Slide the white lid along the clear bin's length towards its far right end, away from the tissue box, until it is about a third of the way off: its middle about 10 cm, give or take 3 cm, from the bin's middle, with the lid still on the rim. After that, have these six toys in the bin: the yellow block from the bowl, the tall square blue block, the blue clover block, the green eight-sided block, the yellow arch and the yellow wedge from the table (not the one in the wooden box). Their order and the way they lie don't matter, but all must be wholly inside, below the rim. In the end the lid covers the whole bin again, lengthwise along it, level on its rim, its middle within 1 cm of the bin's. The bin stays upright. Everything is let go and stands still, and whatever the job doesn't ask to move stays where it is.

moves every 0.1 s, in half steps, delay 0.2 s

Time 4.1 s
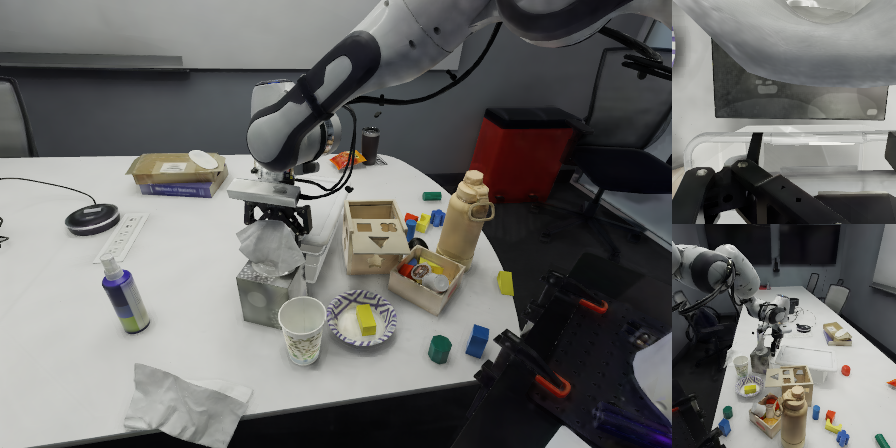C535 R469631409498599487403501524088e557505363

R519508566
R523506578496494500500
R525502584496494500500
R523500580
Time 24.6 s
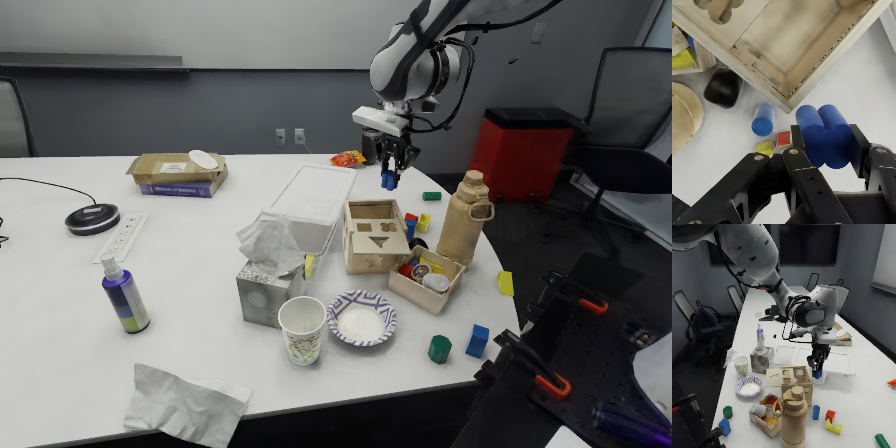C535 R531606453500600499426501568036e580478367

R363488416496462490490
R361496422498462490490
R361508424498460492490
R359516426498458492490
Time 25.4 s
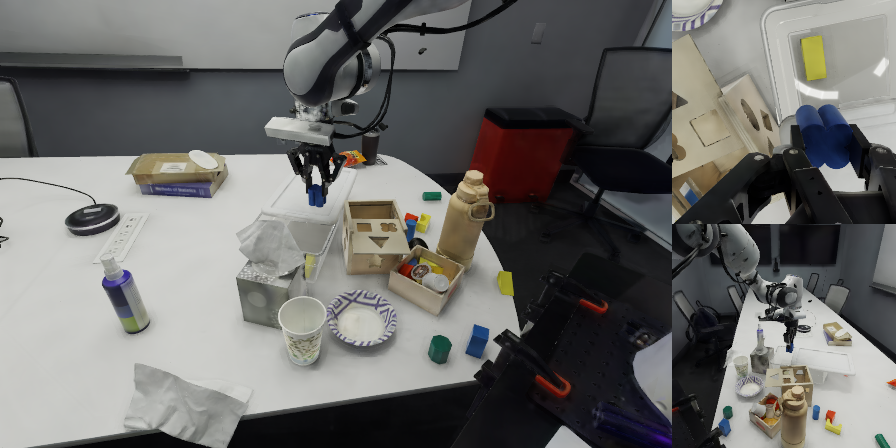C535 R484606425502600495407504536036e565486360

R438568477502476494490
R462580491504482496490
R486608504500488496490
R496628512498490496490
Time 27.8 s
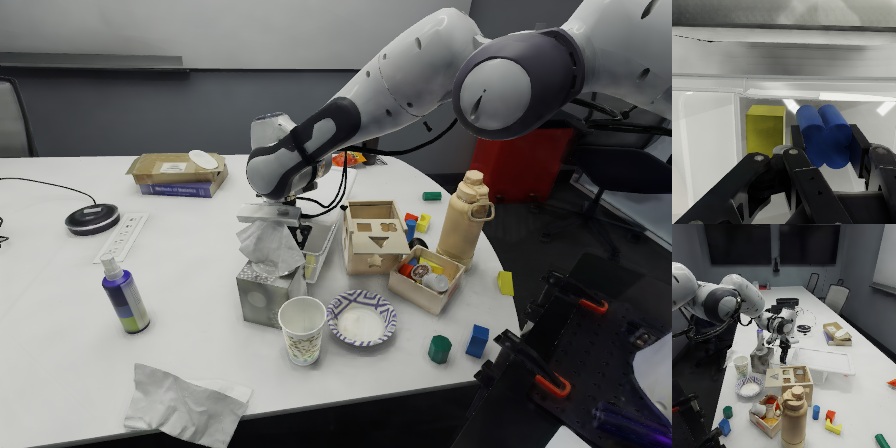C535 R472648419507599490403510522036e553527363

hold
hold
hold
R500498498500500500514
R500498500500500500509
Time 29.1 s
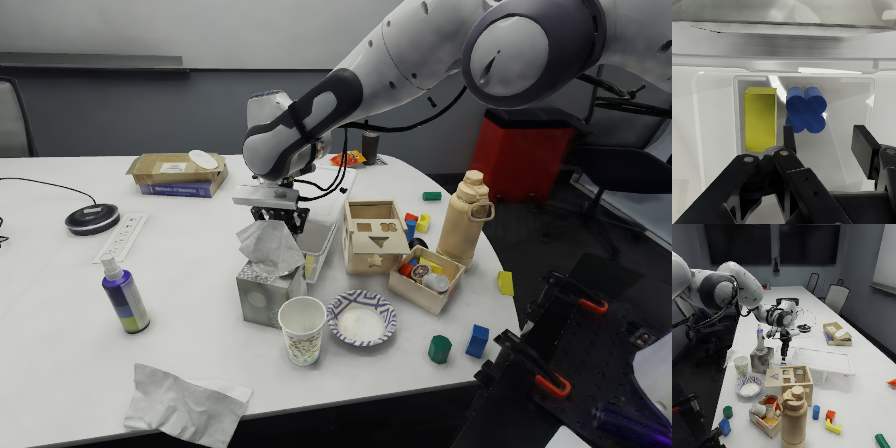C535 R469633421504600495402505521052e554514362

R570418505502504500500
R594434524500506502500
R633452548500508504500
R659460565498508506500
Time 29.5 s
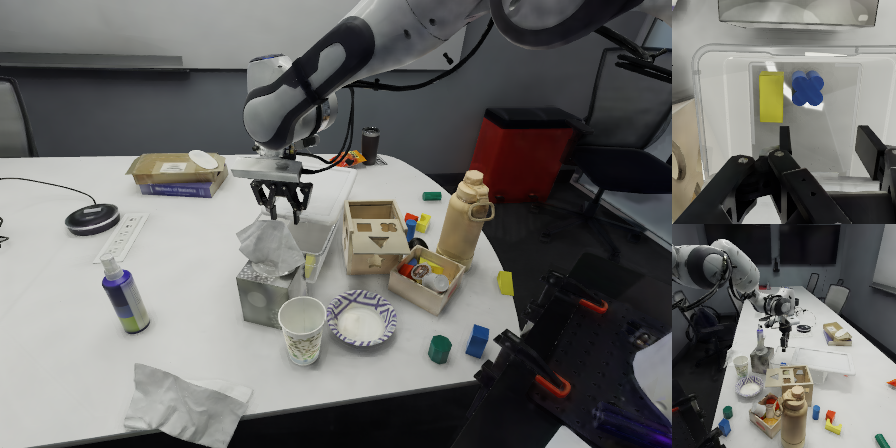C535 R474619423505600497403505523052e558500361

R679470571498508506500
R685474569498508506500
R683480565500508506500
R677484561502508506500
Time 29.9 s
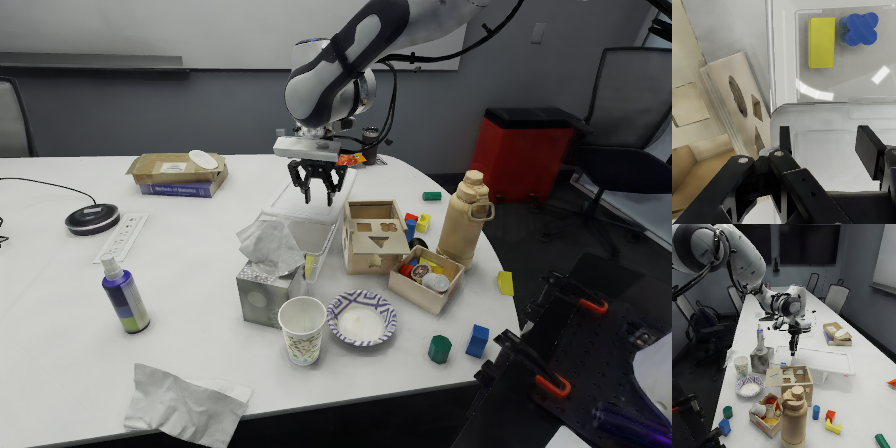C535 R498615438504600496404505528052e567490365

R671490559502508504500
R667496561502506504500
R659516567500506504500
R653536575500506506500
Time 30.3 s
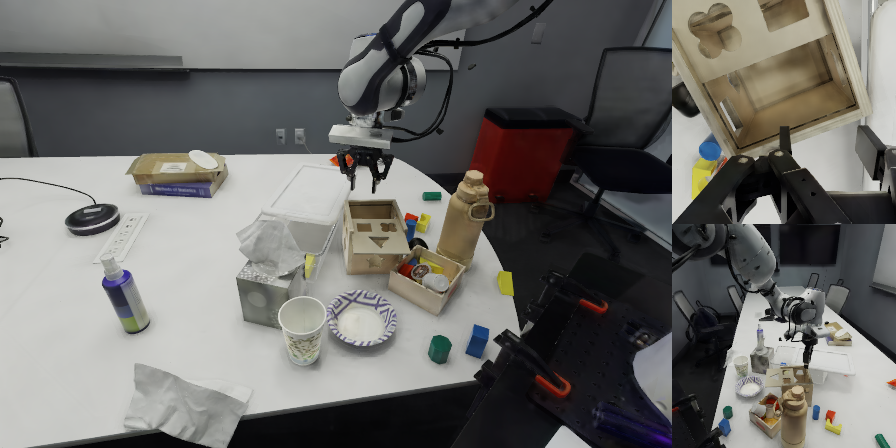C535 R529614453503600496406504534052e579484371

R647556580500506506500
R641574588502506506500
R629586586502506506500
R617594586504506506500
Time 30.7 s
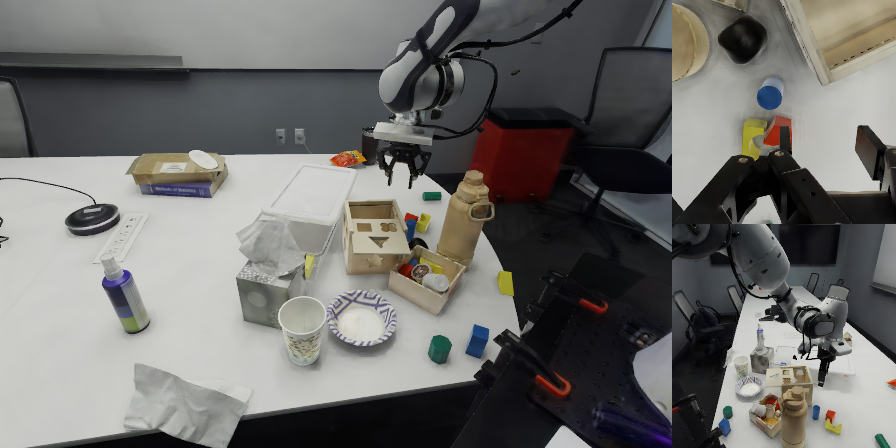C535 R554620465502600495408504538052e587487378

R589592569506506506500
R567588555506504506500
R533574535506502504500
R508560520506500504500
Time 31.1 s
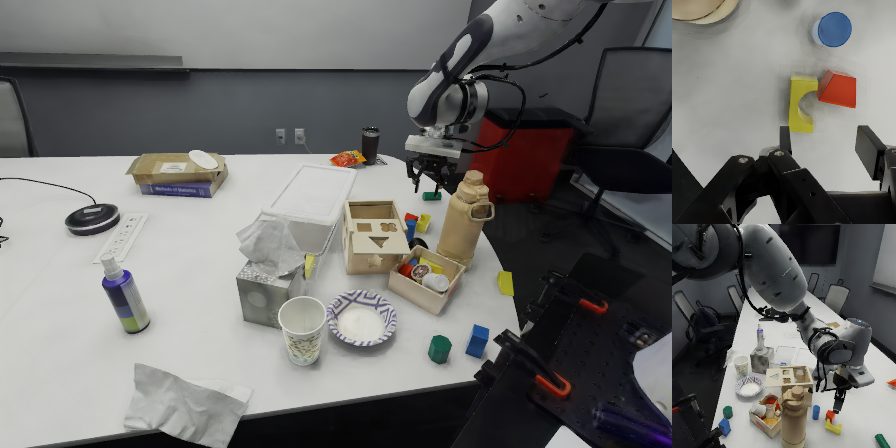C535 R570631473501600495409503542052e592494384

R490538514506498504500
R484520512504498504500
R484508510
R484504510
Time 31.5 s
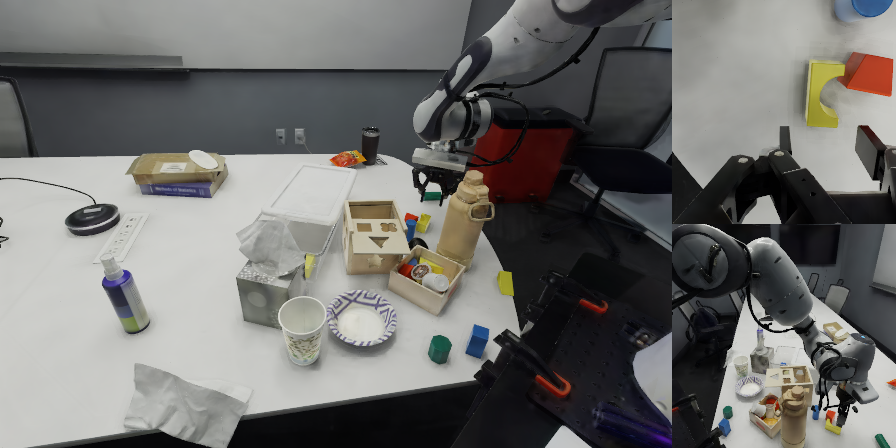C535 R573638475501600496409502542052e594499387

R486504506
R486506504
R490508504
R494506504
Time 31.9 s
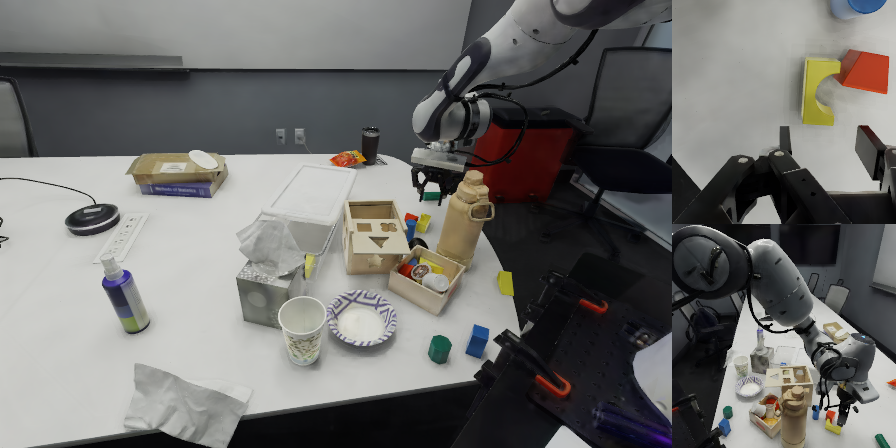C535 R572638475500600497409502542052e594500387

R500506504
R502502502
hold
hold
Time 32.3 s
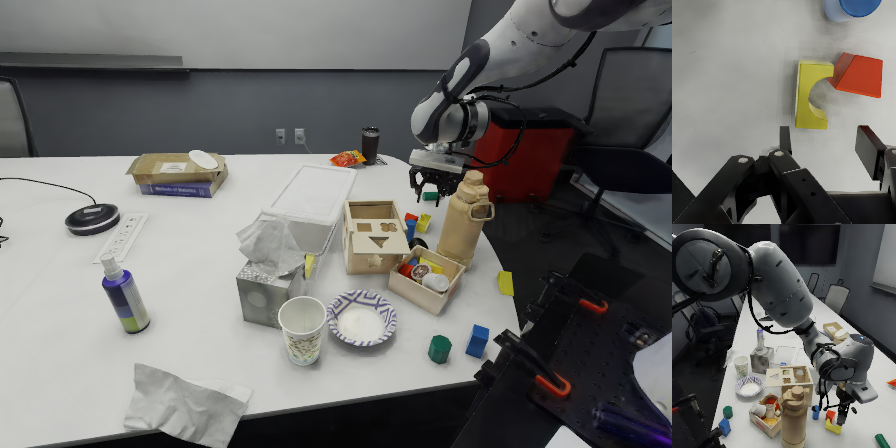C535 R571639476499600497409500542052e594500387

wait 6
R502522502500504498500
R500546506500510498500
R500566506500512498500
R500578504500510498500
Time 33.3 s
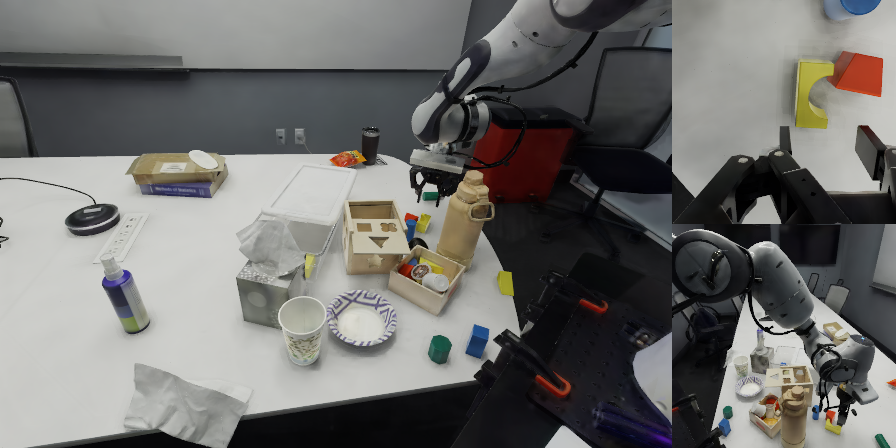C535 R571640476499600497409500542052e594502388

R500574504502508500500
R500566504502506500500
R498550506502506500500
R496536508500506500500
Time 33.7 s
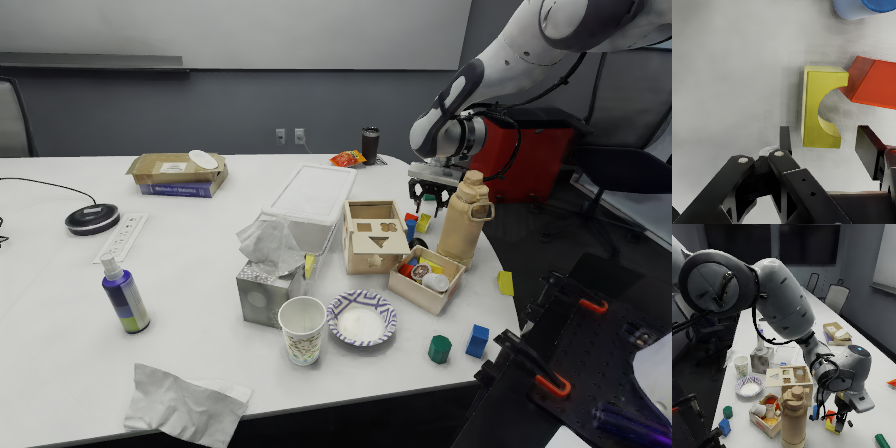C535 R572651475499600497410501544052e593509390

R496520508500506500500
R496512508500506500500
R496506506
R498504504
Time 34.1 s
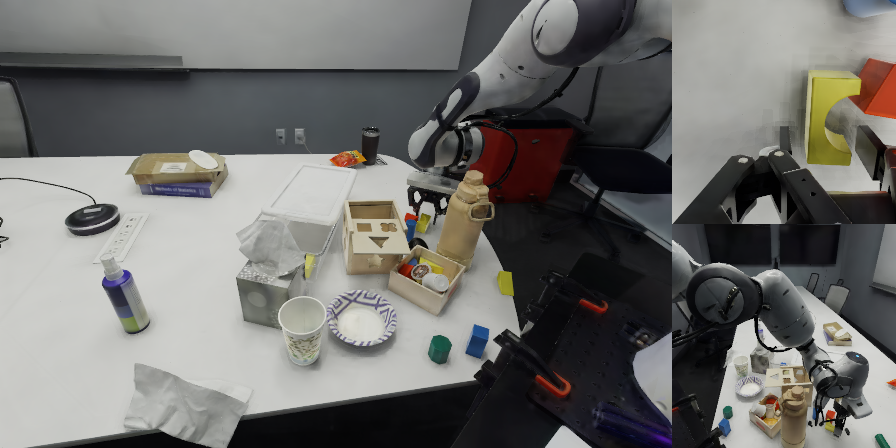C535 R572654475499600497410501544052e593512390

R498504502500506500460
R498504502500506500460
R498502502500504500460
R500502500500502500461
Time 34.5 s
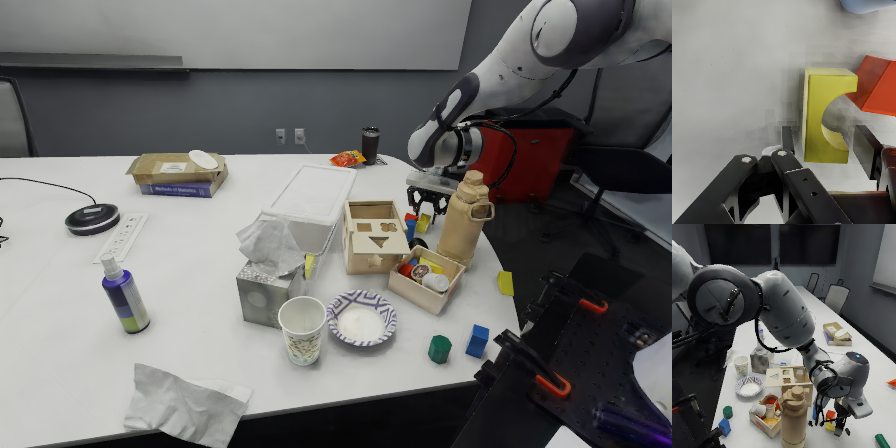C535 R572654476499600498411500545039e593513390

R506476494498498500469
R514452488496494500470
R524428492490484500470
R534408493484474502490
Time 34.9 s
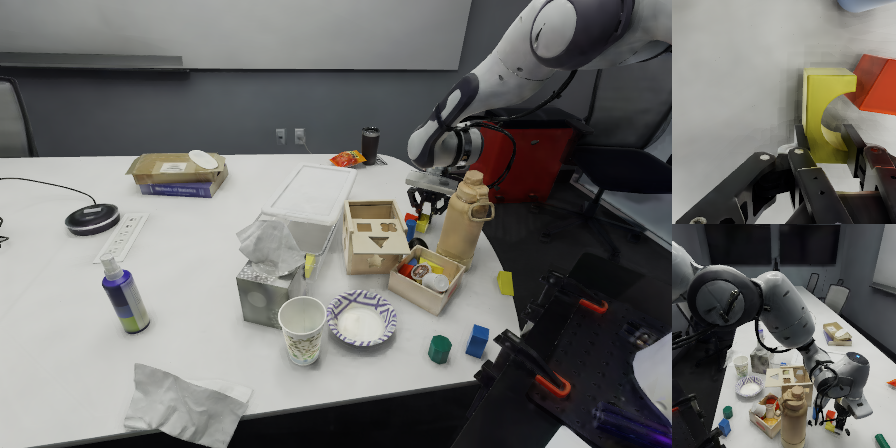C535 R571654476499600498411500546030e594512390

R532394485484470502490
R522392478488470502490
R487388462494478500490
R457388443500482498490
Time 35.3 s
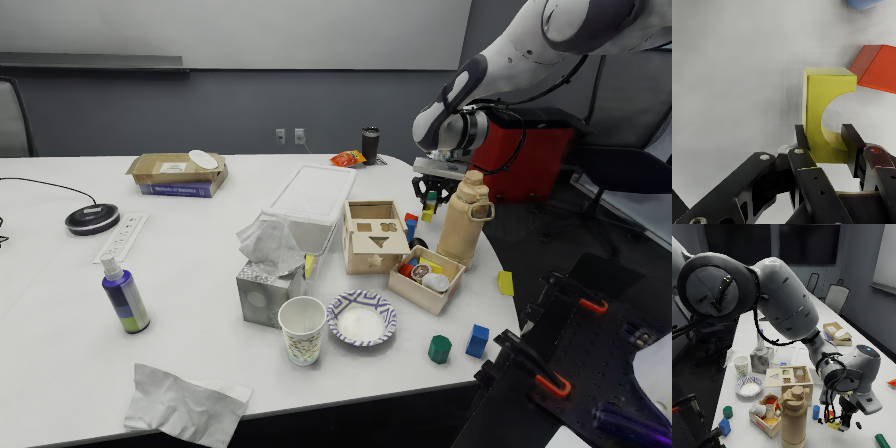C535 R575642478498600493407501537030e596505389

R423376421504486498490
R404364406506488500490
R390362396508492500490
R386364392508496500490
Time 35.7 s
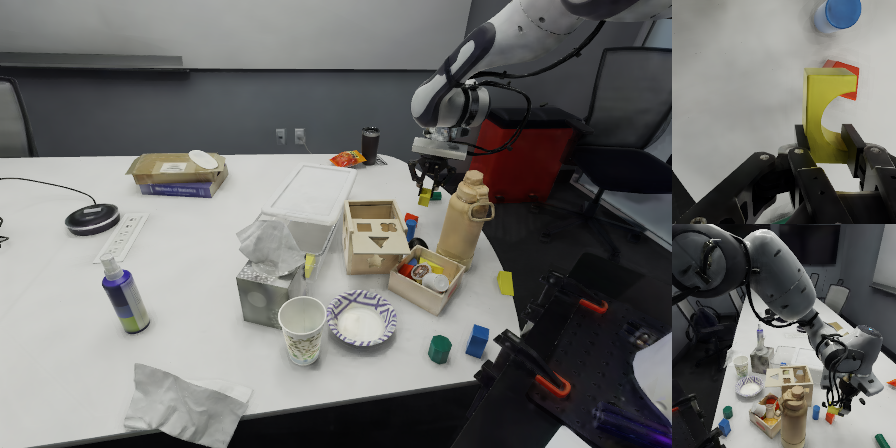C535 R561625473495600494405497531030e594492383

R382382388508498498490
R378398388510500498490
R372418390510500498490
R368434392510500496490
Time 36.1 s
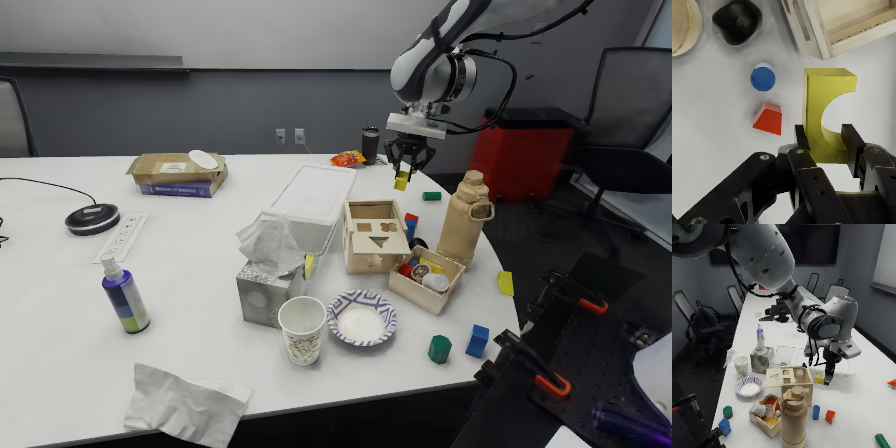C535 R541609462492600497405494530030e588481374

R360458402508498496490
R353474412506496494490
R351496416506494496490
R347510421508494496490
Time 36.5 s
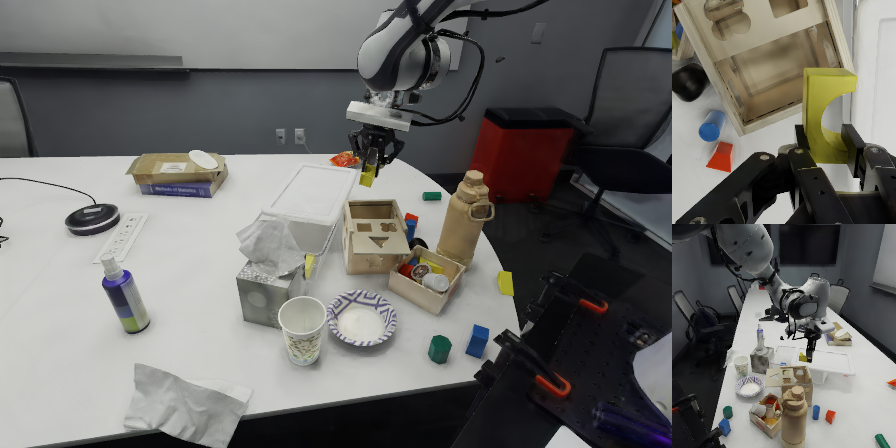C535 R516602447492600499405492530030e581476365

R347528425508492496490
R345542427508492498490
R353558436508492498490
R361568444510492498490
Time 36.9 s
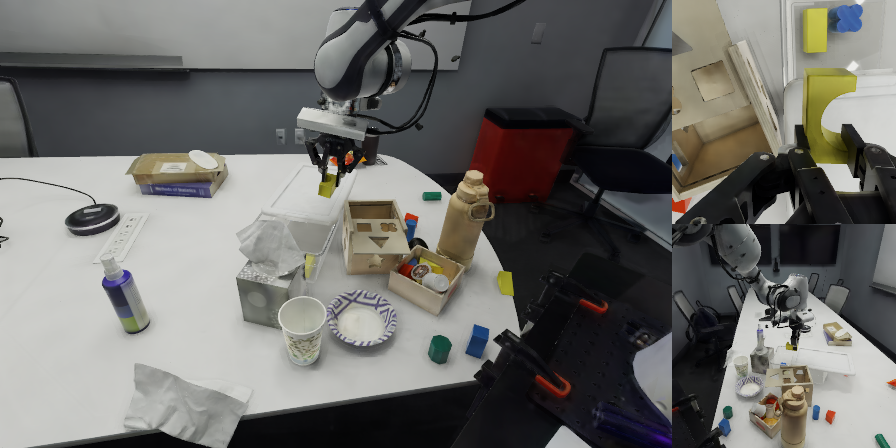C535 R491603432491600500404491526030e571480360

R387580464510492498490
R408588478510494498490
R440592507510496500490
R464594527510500500490
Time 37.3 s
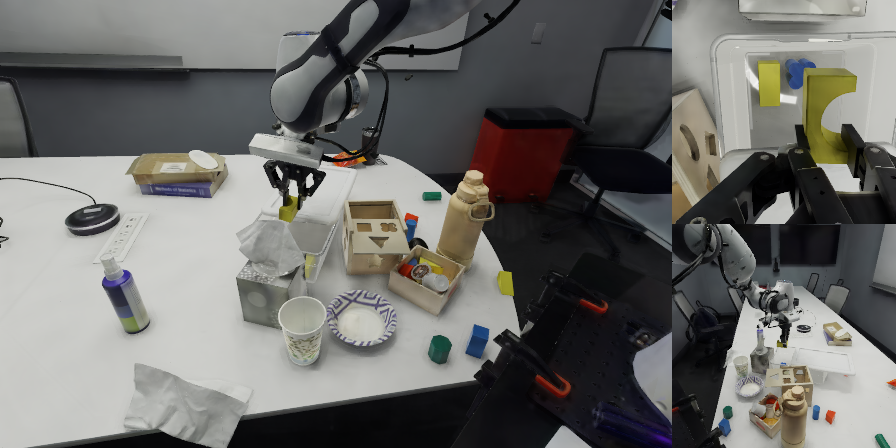C535 R471615421491600502403490523030e561491359

R471600548512504500490
R469604555516508502490
R467604549518506504490
R465604537518504504490
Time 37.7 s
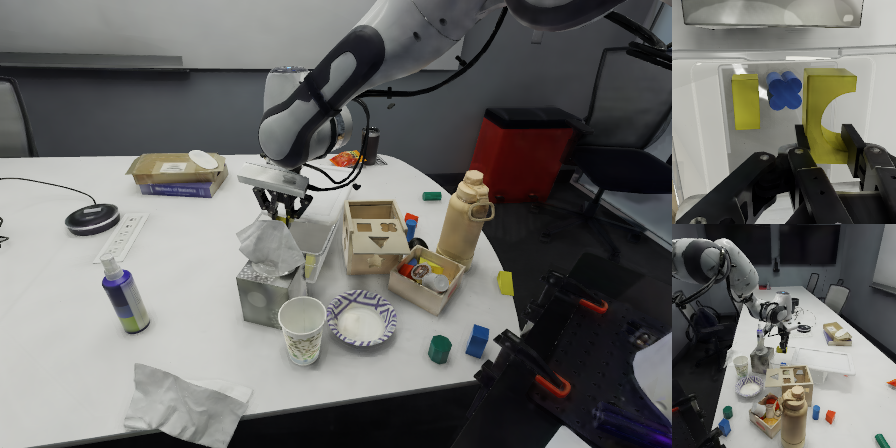C535 R468628424489599504404489525030e556503361

R476594524514496504490
R484582518510490504490
R492560514508488502490
R496540512506488500490
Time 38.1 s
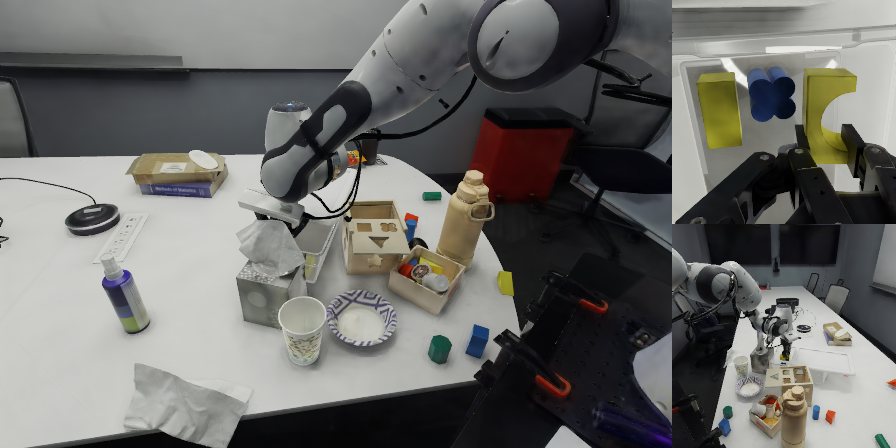C535 R465643427486599508405485526030e554515362

R502526508504488498490
R500514506504490498490
R498504508504492500490
R498498506504492500490
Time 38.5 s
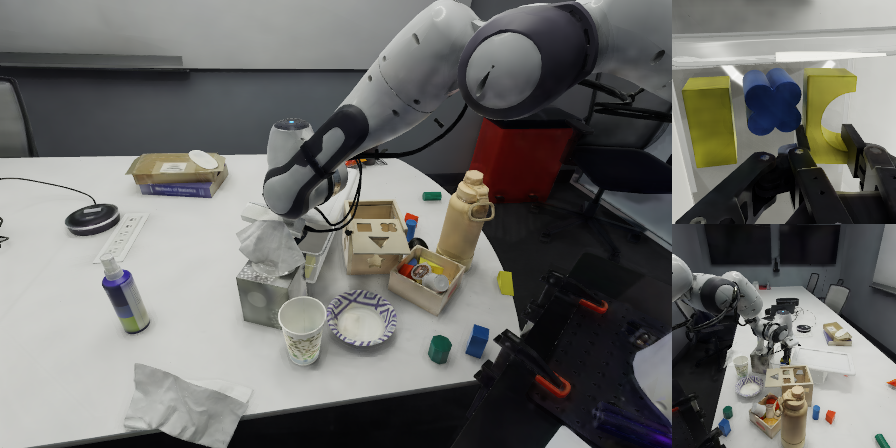C535 R465649427486599509404484524030e553521363

R500498506504492500490
R500498506504492500490
R500498504502494500490
hold
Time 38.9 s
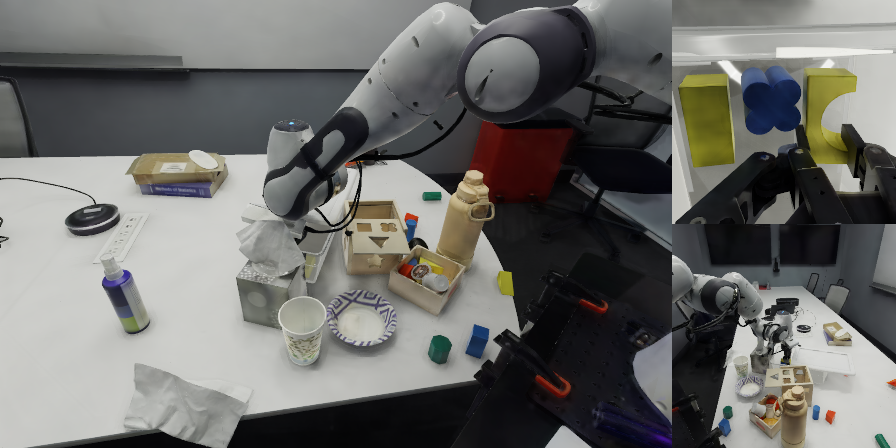C535 R465649428485598510404484522030e553521363

hold
hold
hold
hold
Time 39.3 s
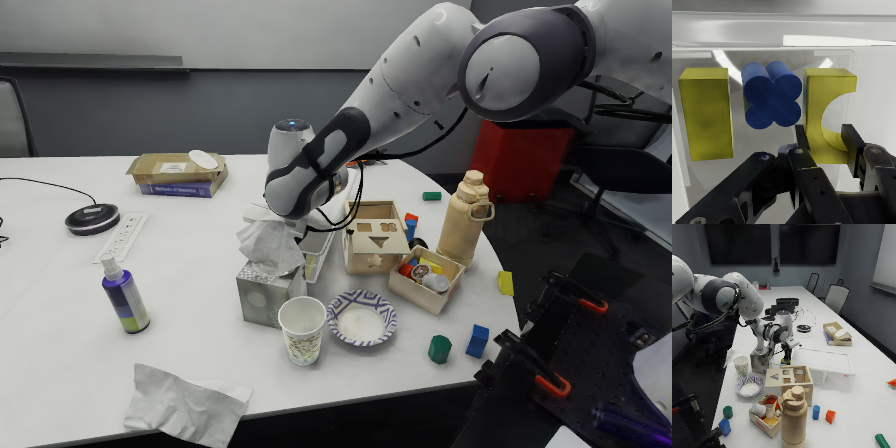C535 R465648428485598510404483520030e554521363

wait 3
R502500500500500500514
R502500500500500500509
R506476492502500496509
R510454486502498494500
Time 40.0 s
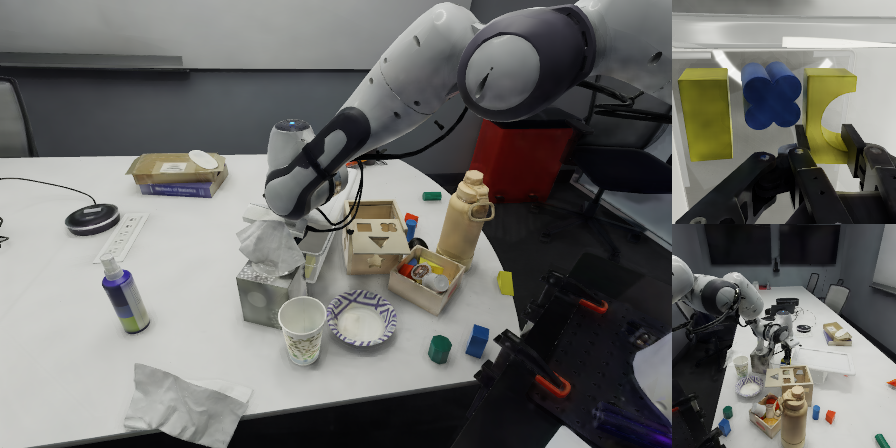C535 R465648428485598510404483520037e554521363

R514426480500496492500
R520404470498496490500
R531390461492498488500
R541386451490502486500
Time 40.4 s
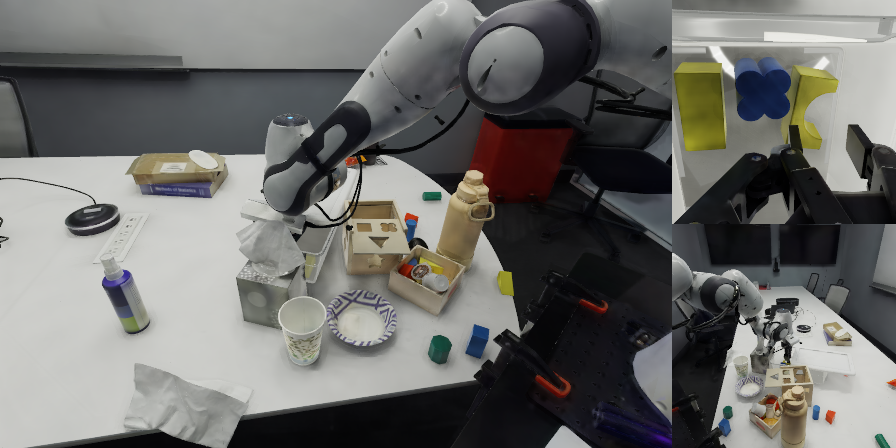C535 R463641428485598511403483518039e554515363

R547396449488504488513
R551408447488506488513
R561418447488508492511
R567424447488508494500
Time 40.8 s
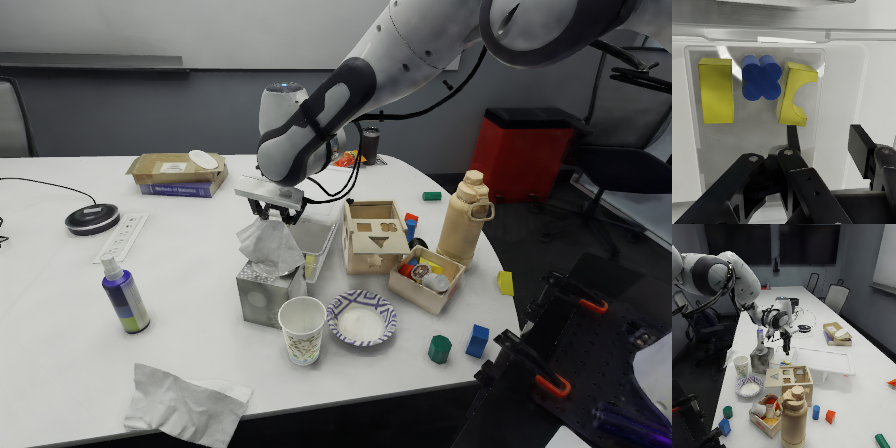C535 R464628426488599508403486518051e556505361

R599436432488510496500
R629444418484510498500
R662456401484512498500
R684464389482512498500
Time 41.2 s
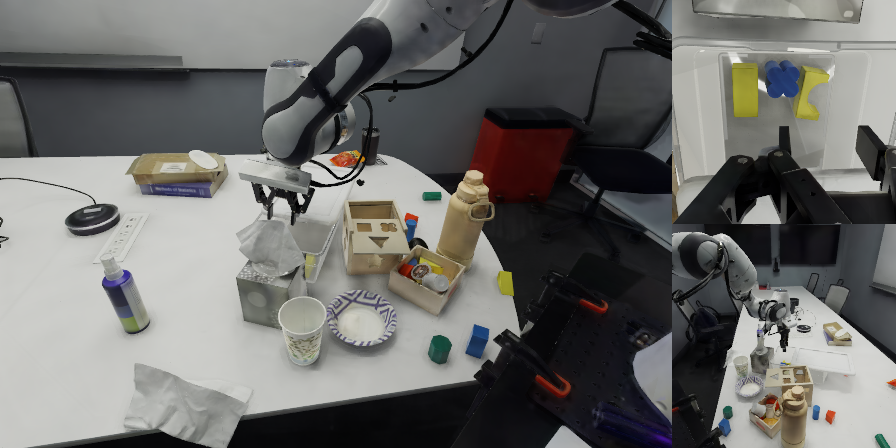C535 R474619420490599505403489521053e562490358

R698470381484512496500
R702474377484512496500
R702478375484512496500
R700482377486512498500
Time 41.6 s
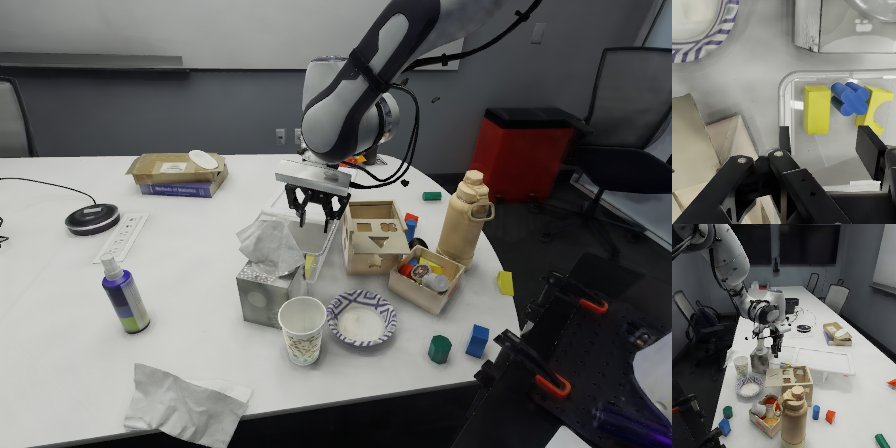C535 R498618406493600498404493526053e571476355

R696486381486512498500
R694488385488512496500
R692492389488512496500
R688496393490512496500
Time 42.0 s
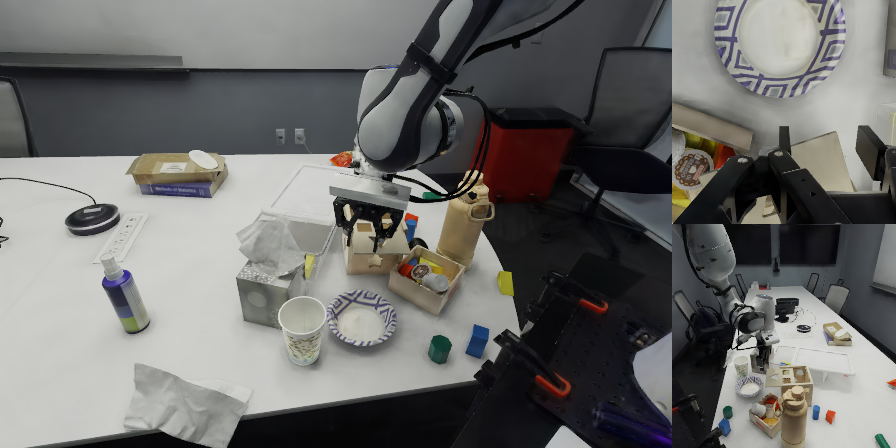C535 R525620391495599491405498530053e581465351

R686502395490512496500
R684506399490514496500
R672518405490512494500
R661528411490512494500
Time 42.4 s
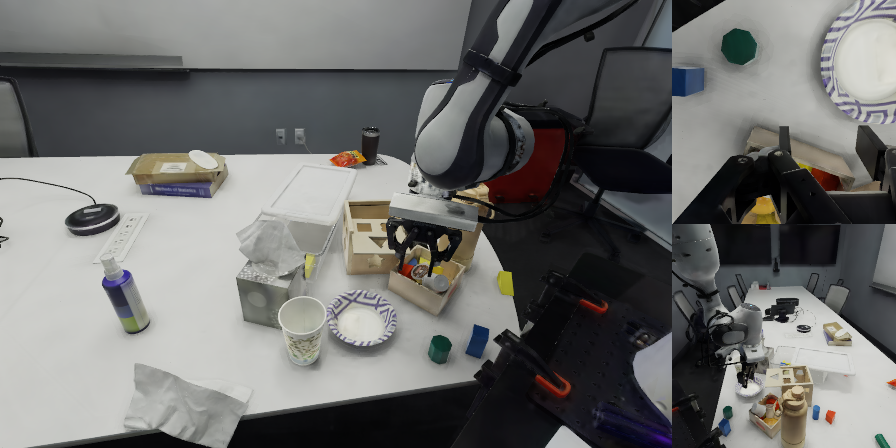C535 R550623376497599484406503534053e589460349

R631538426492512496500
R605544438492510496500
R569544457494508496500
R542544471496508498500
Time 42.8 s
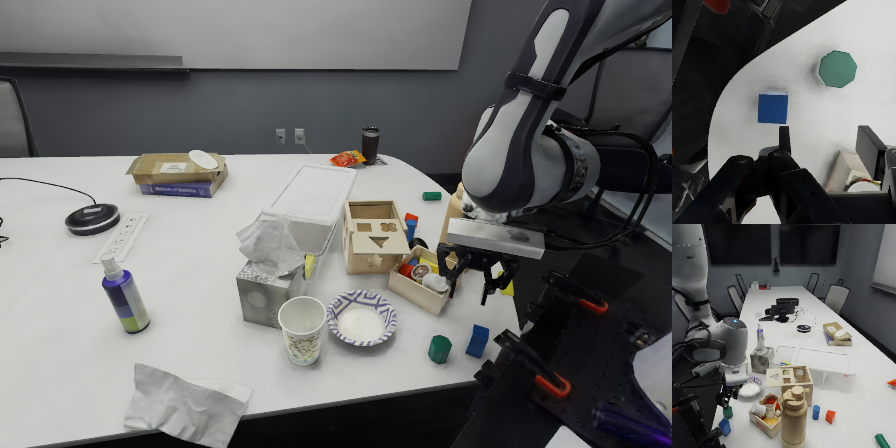C535 R567628366499598480407506536053e593460352

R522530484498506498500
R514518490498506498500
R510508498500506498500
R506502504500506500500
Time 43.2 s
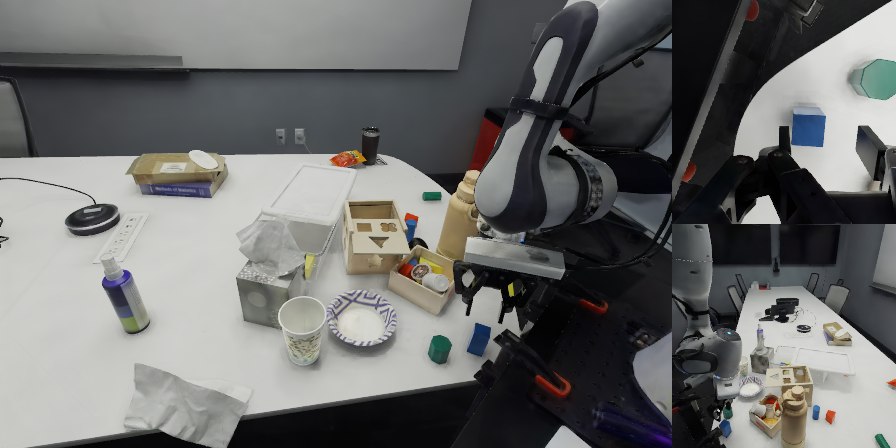C535 R572633362500598478407508536053e593463357

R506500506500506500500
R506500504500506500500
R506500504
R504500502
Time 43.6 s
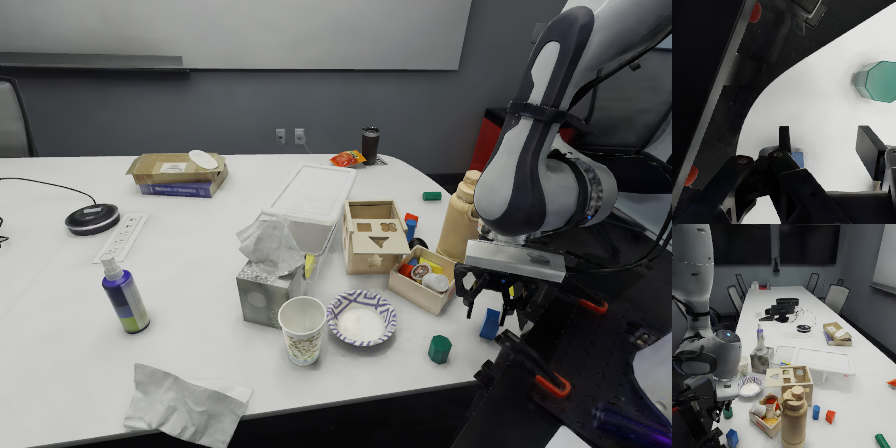C535 R572634362500598478408508537053e592464358

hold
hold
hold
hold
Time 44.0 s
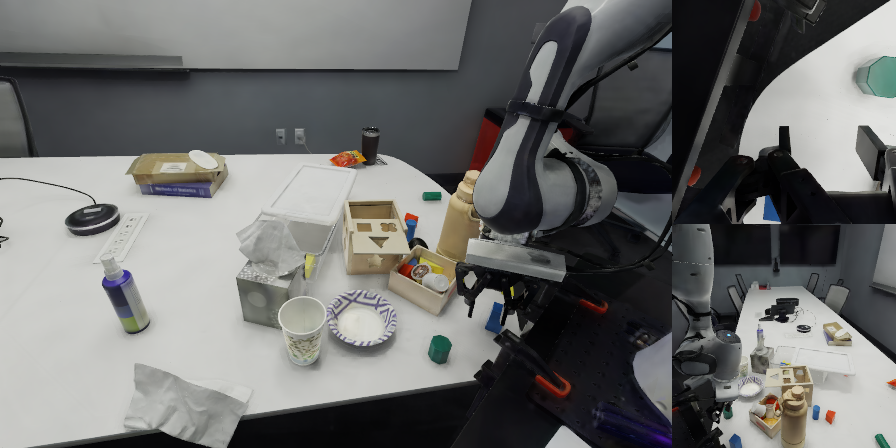C535 R573634362500598478408508539053e593464358

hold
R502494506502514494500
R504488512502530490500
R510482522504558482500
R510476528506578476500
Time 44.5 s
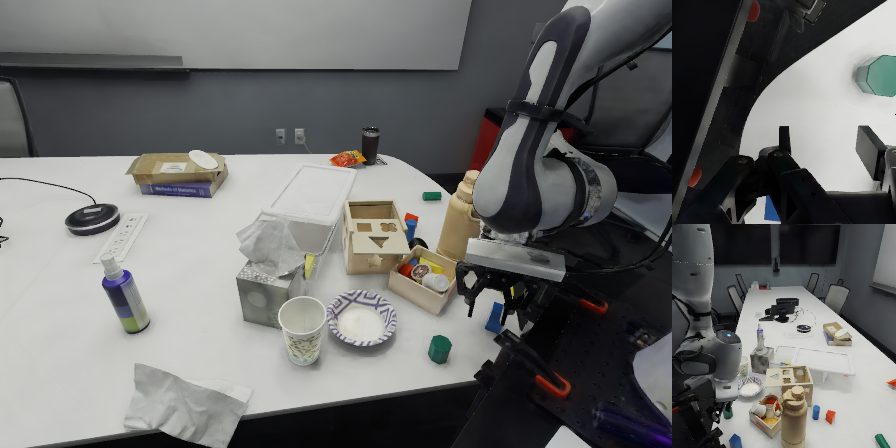C535 R573634363500598479410509543053e592464357

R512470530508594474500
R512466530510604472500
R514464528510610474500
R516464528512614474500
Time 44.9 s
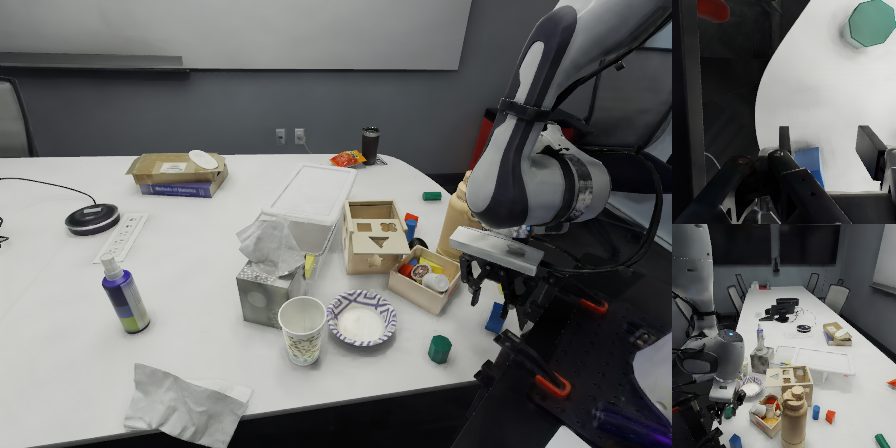C535 R576632368503598483439516577053e588462353

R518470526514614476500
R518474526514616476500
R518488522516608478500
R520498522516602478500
